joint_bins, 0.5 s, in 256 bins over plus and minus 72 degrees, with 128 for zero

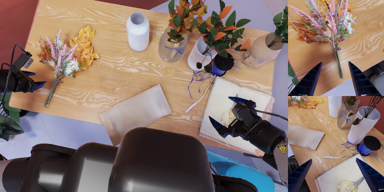R joints 31 -64 -14 -126 81 -45 32, 284 -259 219, 46 59 -66, 81 -59 3, 102. L joints 15 60 22 -89 -94 -74 -44, 287 482 149, 33 -30 -89, -42 -90 14, 61. Camera 117 8 1160, 17 3 -98, 18 -98 0

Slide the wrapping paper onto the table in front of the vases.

86 131 177 126 154 116 136 255 137 138 130 124 139 132 125 154
